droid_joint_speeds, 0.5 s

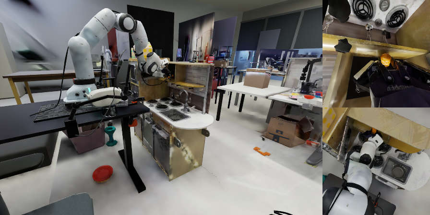R joints -6 46 15 -111 -9 206 -10, 762 140 277, 74 24 -63, -32 95 0, 36. Camera -20 -1099 480, 45 82 -34, 88 -48 0

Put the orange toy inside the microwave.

[0.00, 0.00, 0.00, 0.00, 0.00, 0.00, 0.00, 1.00]
